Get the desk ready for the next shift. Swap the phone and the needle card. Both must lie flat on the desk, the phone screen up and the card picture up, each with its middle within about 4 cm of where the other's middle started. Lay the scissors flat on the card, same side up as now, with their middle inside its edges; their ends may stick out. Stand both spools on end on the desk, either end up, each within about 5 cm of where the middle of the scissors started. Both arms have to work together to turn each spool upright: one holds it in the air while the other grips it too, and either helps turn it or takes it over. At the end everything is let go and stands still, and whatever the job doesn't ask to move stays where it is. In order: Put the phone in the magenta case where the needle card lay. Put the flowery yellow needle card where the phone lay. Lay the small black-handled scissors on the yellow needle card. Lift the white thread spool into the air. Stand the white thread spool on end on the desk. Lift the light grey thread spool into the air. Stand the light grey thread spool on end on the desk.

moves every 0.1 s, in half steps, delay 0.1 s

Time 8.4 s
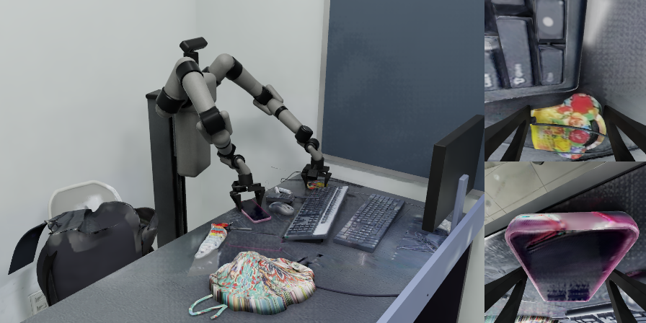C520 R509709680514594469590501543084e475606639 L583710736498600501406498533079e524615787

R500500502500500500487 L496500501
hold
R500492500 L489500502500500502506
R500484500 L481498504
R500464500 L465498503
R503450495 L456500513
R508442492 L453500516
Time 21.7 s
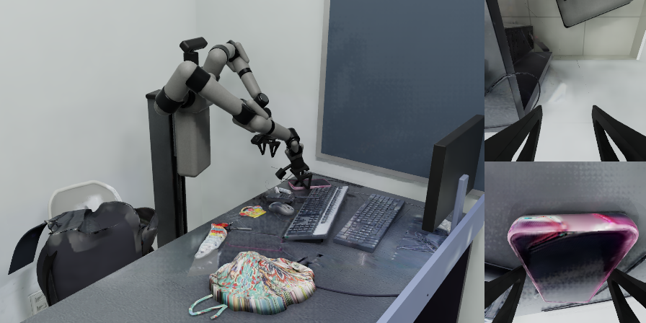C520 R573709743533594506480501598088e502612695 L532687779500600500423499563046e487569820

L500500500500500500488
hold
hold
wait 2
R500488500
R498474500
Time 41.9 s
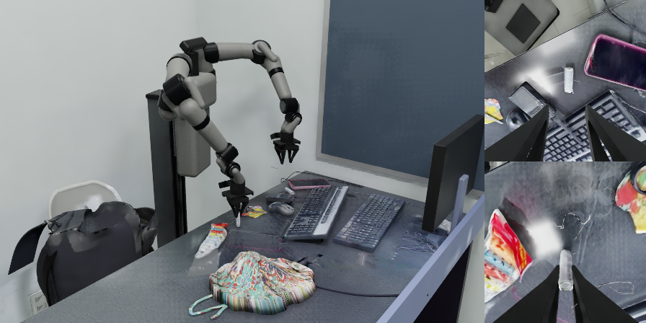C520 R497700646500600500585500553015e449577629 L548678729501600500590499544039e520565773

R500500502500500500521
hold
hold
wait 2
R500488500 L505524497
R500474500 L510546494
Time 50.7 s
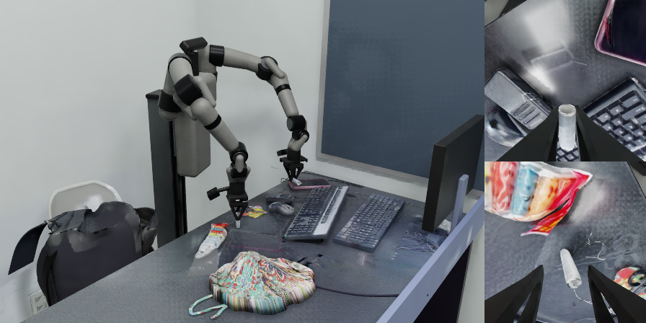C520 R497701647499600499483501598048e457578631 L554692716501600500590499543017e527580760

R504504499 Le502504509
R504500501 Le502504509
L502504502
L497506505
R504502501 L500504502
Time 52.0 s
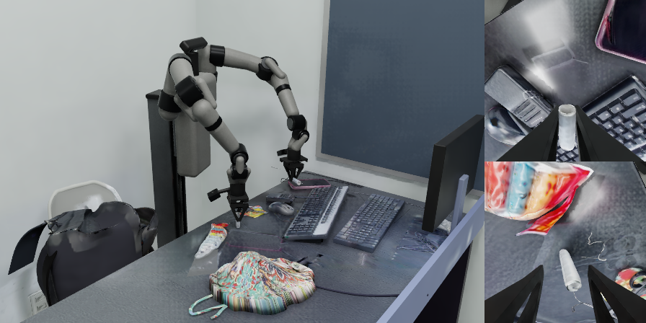C520 R497702647499600499483501598048e458579631 L554692715501600500590499543017e527580761

R504500493500500500460
R503498497500500500475
R500498500502500500495
R500498502502500500495
R500498500500500500495
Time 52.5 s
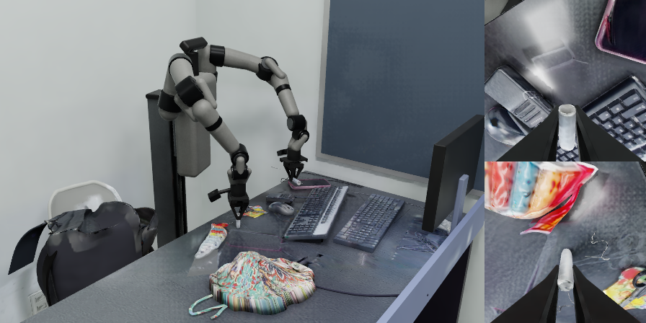C520 R498702646500600499483501599014e458579631 L554692715501600500590499543017e527580761

R500500500500500500505
hold
R500500500500500500526
R498500500500500500526
R500500500500500500516
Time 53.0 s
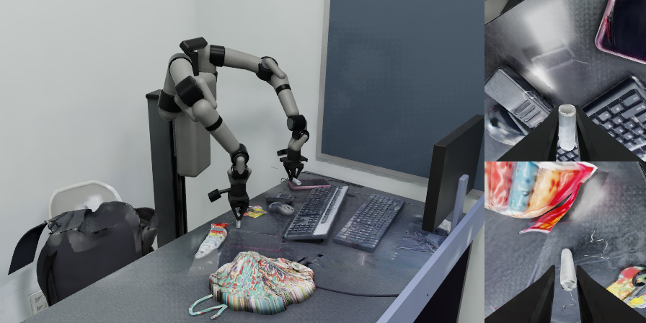C520 R498702646500600499483501599030e458579631 L554692715501600500590499543017e527580761

hold
hold
hold
hold
hold
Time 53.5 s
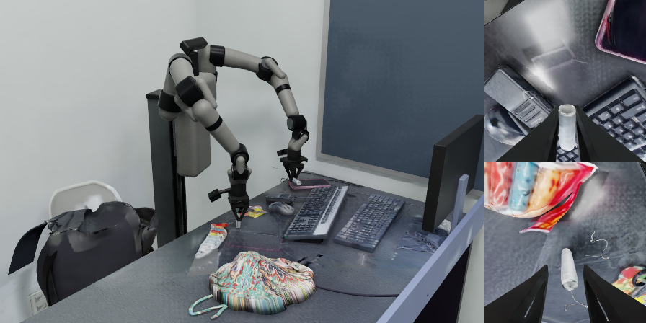C520 R498702646500600499483501599038e458578631 L554692715501600500590499543017e527580761

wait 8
R500486500
R500474500
R498446500 L498498498498500500490
R501420496 L495498493
R503424495500504502500 L479492463487504495490
R503442495502506502500 L461488434475508492490
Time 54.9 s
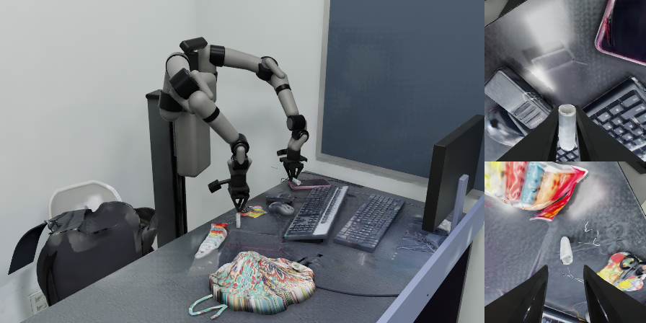C520 R499689646500600499483501598038e454572632 L553692714502600498591499542017e527580762

R509460496508522510500 L444480402465510490490
R519468498513536517500 L441474387460510487490
R536468487514548521500 L437470378456510486490
R531470490518554529500 L436470380456512486490
R530472492520556531500 L436474382458512487490
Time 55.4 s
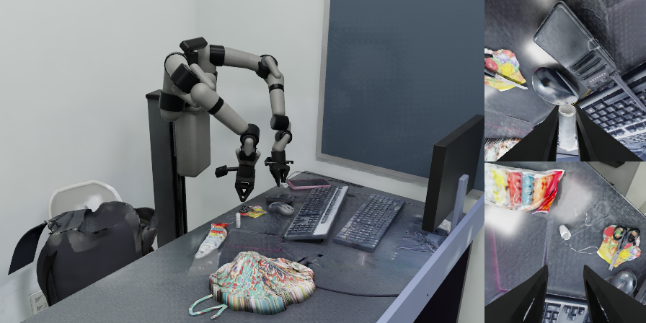C520 R504679644486598514518489598038e457570634 L537687686511593464595501532017e527580763

R532472495518554529500 L428478382460512487490
R534470495518554529500 L426478381459512489490
R536468496518556529500 L422476381459512491490
R536470494518554529500 L442482411469508493490
R530472494518552529500 L454486437479508495490
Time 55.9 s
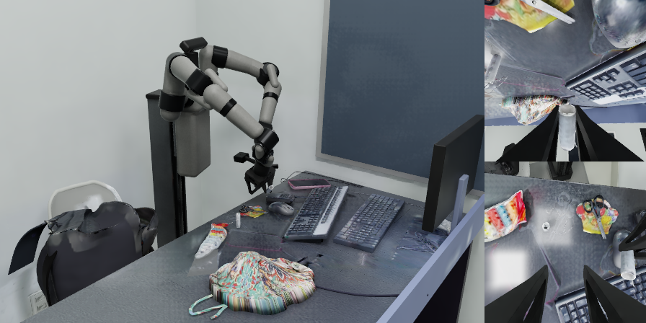C520 R513671642477588542568484571038e468575636 L522682661516575436597500524017e528587759

R534472495518554529500 L476490468488504497490
R536468496520554529500 L490494488
R531474497518552529500e478516479 L499496494
R524482493515550526500e470506477 L499496494
R506504510513534517500 L499496496
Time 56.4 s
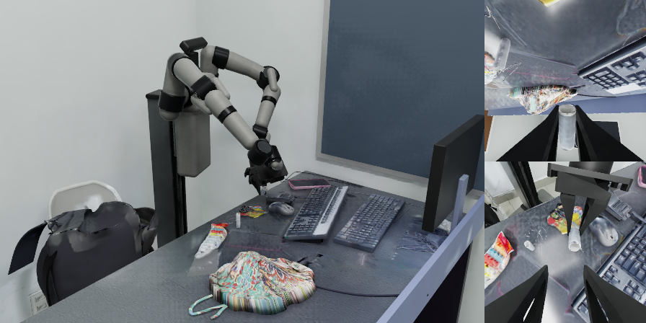C520 R521664641482575564594494533038e470580637 L519681657516572432597499522017e528590757

R497522522508518510500 L498498498
R498524528503508505500
R497520522
R498510510
R497504503
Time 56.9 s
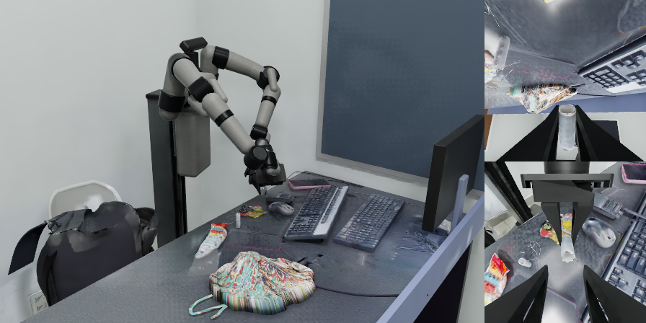C520 R522668646486570570598498521038e468580635 L520681656516571432597500523017e528590757

hold
hold
hold
hold
hold
hold
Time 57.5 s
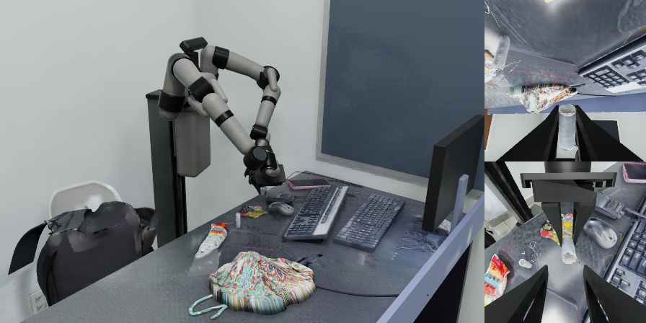C520 R521669646486570570598499521038e469580636 L520681656516571431597500523017e528590757

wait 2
R505504507
R507510514
R504516521
R497520524
R495522523
R495522523
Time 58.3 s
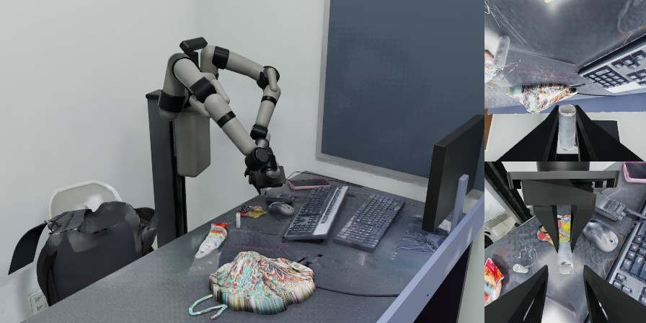C520 R521672650486571569598499521038e470581636 L520681656516571431597500523017e528590757

R496518518
R495514513e495508493
R499506506e493508492
hold
R499502496
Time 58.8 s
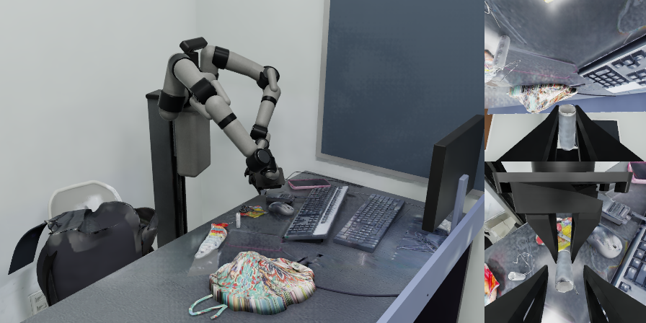C520 R521675654485571569598499522038e470581636 L520681656516571431597500523017e528590757

hold
hold
hold
hold
hold
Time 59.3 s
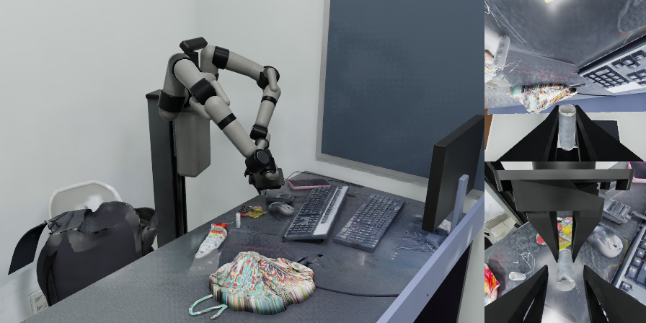C520 R521675653486571569598499521038e470582636 L520681656516571431597500523017e528590757

R500500500500500500469
R500500500500500500469
R500500500500500500483
R500500500500500500492
R500500500502500500492
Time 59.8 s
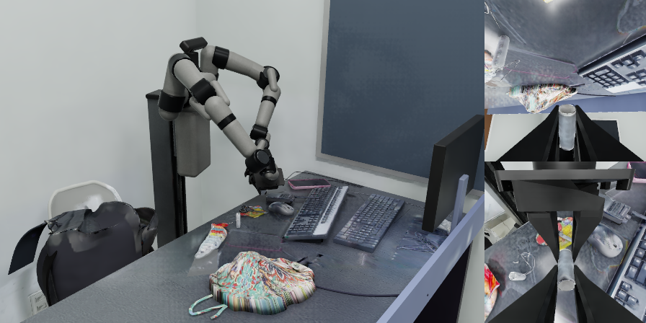C520 R521675653485571569598499521017e470582636 L520681656516571431597500523017e528590757

R500500500500500500492
hold
hold
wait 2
L500500500500500500524
L500500500500500500524
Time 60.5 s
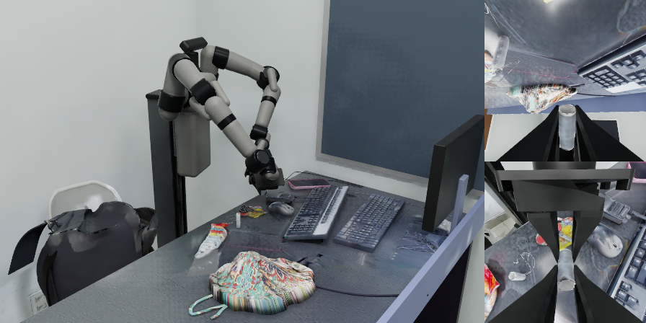C520 R521675653486571569598499521017e470582636 L520681656516571431597499523022e528590757

L500500500500500500518
hold
hold
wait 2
L498490508
L496480518
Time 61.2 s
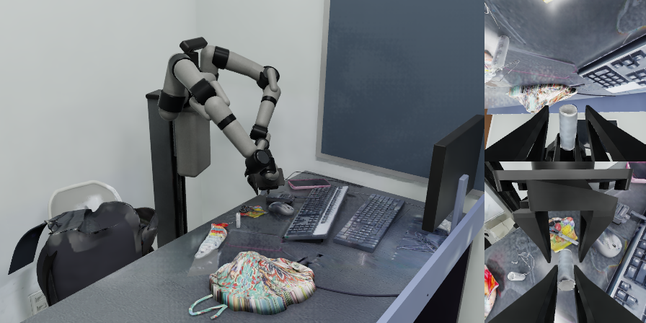C520 R521675653486571569598499521017e469582636 L519681656516571431597500523039e528589758

L491462533500498502500
L501454551
R488504489486500497490 L511470554511482506500
R476510480475500494490 L520488547517466514500
R458510466455498490490 L519500543524456520500
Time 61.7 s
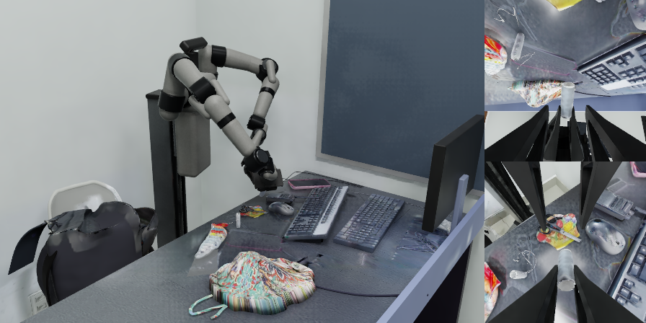C520 R519677653486574565598500521017e468579636 L517673665517574435595505530040e527582765

R451510454440500485490e436414502 L518502539527450524500
R445508451434498484490e422420501 L520506539529446527500
R448508450436500482490 L518508541529446529500
R451520454444500486490 L511510543529448529500
R461528465455500488490 L513512544529448529500
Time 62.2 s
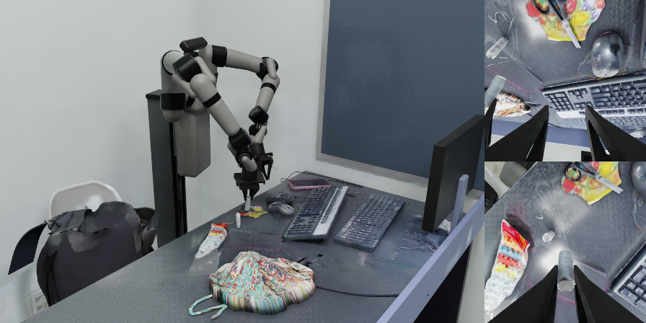C520 R502683640497599513598501520017e456563637 L522675675520592468565512575040e528582768

R484550480473498492490e490528479 L516510540527446528500
R493570496488498497490e501558466 L524510540527444526500
R487574503 L521510537525448526500
R477568501 L517508534523452526500
R498540498 L513506525517466516500
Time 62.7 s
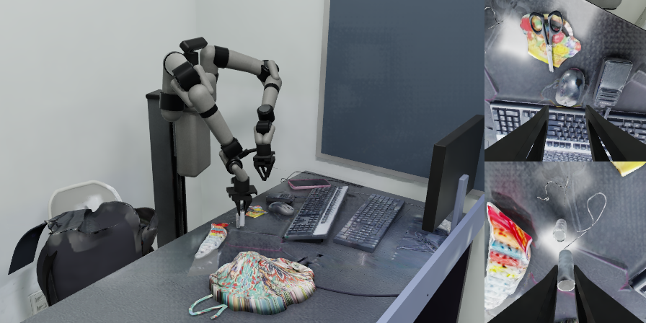C520 R499697637499600501598501520017e456569634 L525677685503600496522503598040e528585769

R503522503e486530481 L511504517510480508500
R508510502e476526478 L505502507505492505500
R488514497 L505500503
R480516496 L503498503
R494508499
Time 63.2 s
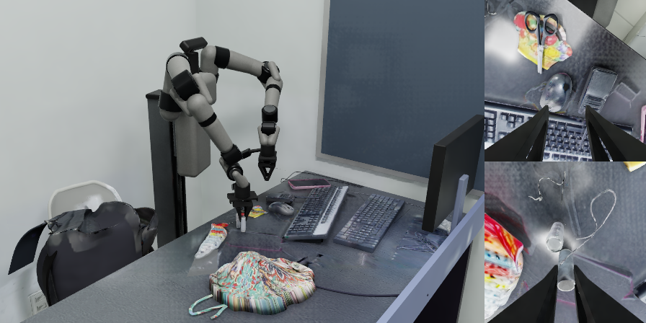C520 R500701638501600501598499520017e455574631 L526678687500600500513500599040e529586769

R498504498e488508491
R499502496e487508493
R494502499
R494502501
R494502501
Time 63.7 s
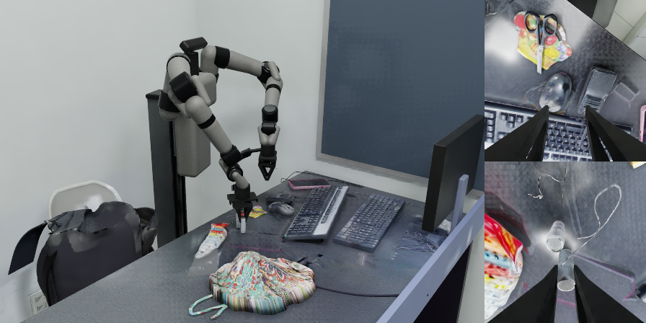C520 R501701637501600500598499520017e454576631 L526678687500600501513499599040e529586769

hold
hold
hold
hold
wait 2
R500500500500498500524
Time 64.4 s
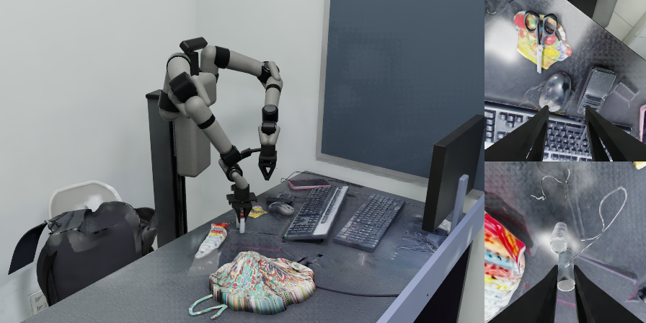C520 R500701637500600500598500520017e454576631 L526678687500600501513499599040e529586769

R500500500500498500524
R500500500502500500518
hold
hold
hold
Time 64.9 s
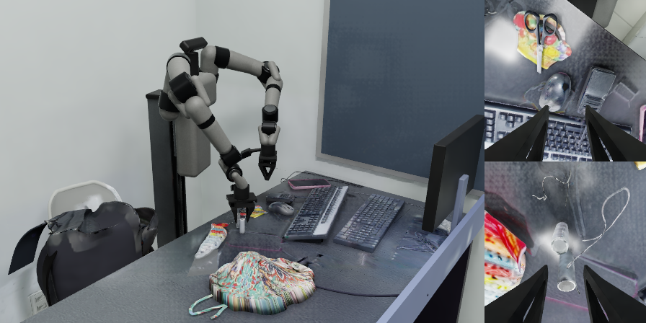C520 R500701637500600500598500521039e454576631 L526678687500600501513499599040e529586769

hold
R500490500
R502480500
R502458500
R506436501
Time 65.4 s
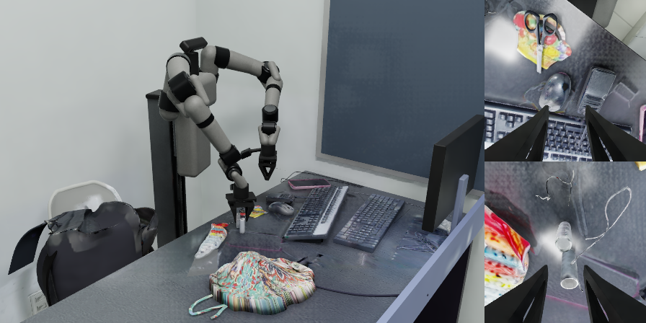C520 R500698637499600501598501521039e451574631 L526678687500600501513499599040e529586769

R505434497e447466501
R501442494e447474499
R506454475
R507464460
R517458432
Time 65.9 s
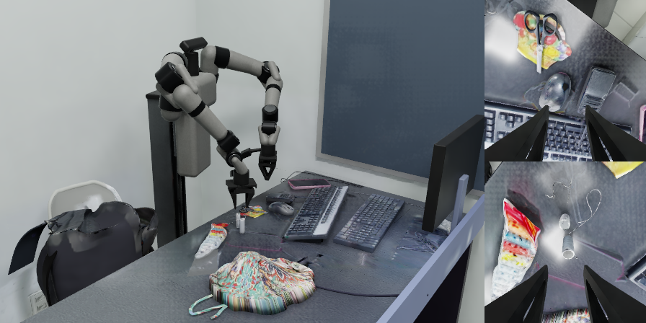C520 R499686634498600502598501521039e442567631 L526678687500600501513499599040e529586769

R525452422
R520462437
R512476462
R505488489
R505492495
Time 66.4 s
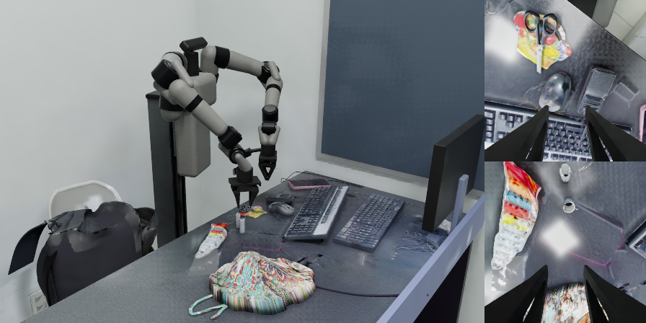C520 R502679622499600501598501521039e440566632 L526678687500600501513499599040e529586769

R504494499
R504496499
R504496499
R504496499
R504496499
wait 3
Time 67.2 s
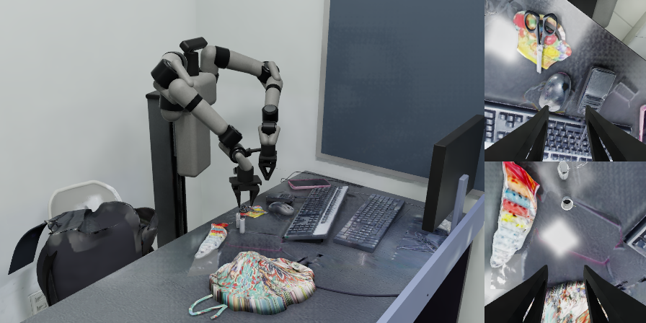C520 R503678621499600501598500521039e440565632 L526678687500600501513499599040e529586769

hold
hold
hold
hold
hold
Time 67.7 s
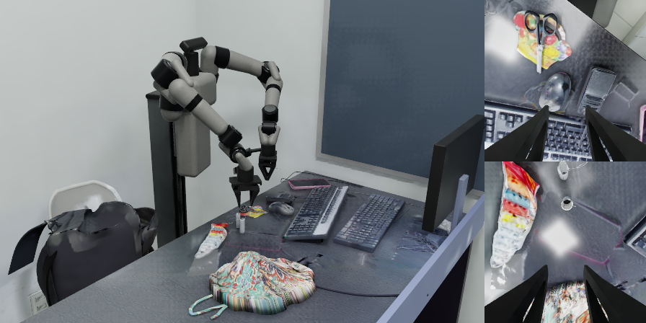C520 R503678621499600501598500521039e440565632 L526678687500600501513499599040e529586769

hold
hold
hold
hold
hold
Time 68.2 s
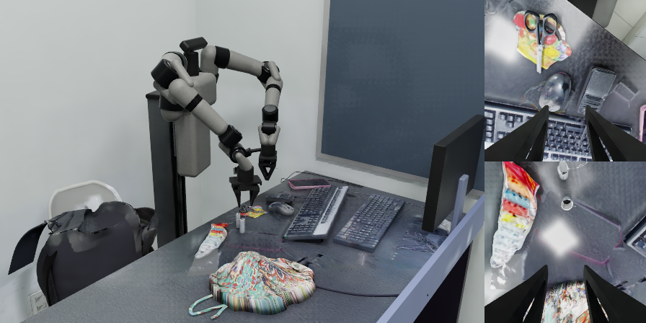C520 R503678621499600501598500521039e440565632 L526678687500600501513499599040e529586769

done
